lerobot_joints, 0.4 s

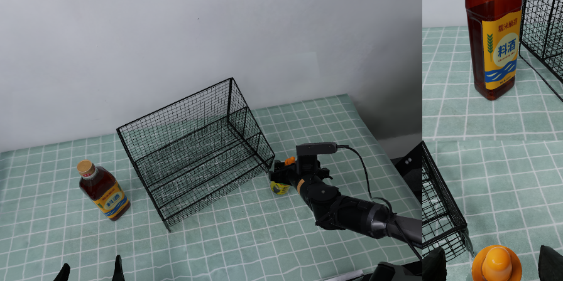R joints 32 76 -33 -80 34 107, 324 -217 151, 76 -12 -64, -15 -99 0, 62. L joints -6 -2 1 -3 23 1, 174 285 161, 94 -5 -33, -7 -100 -3, 100. Camera 15 64 790, 55 -12 -83, -22 -98 0
{"right_j1.pos": 31.7, "right_j2.pos": 76.2, "right_j3.pos": -32.7, "right_j4.pos": -79.6, "right_j5.pos": 33.8, "right_j6.pos": 106.9, "right_grip.pos": 62, "left_j1.pos": -6.1, "left_j2.pos": -1.5, "left_j3.pos": 0.8, "left_j4.pos": -2.5, "left_j5.pos": 23.1, "left_j6.pos": 0.6, "left_grip.pos": 100}

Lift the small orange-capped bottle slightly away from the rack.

{"right_j1.pos": 31.5, "right_j2.pos": 76.7, "right_j3.pos": -32.1, "right_j4.pos": -80.0, "right_j5.pos": 33.4, "right_j6.pos": 107.6, "right_grip.pos": 0, "left_j1.pos": -6.1, "left_j2.pos": -1.5, "left_j3.pos": 0.8, "left_j4.pos": -2.5, "left_j5.pos": 23.1, "left_j6.pos": 0.6, "left_grip.pos": 100}
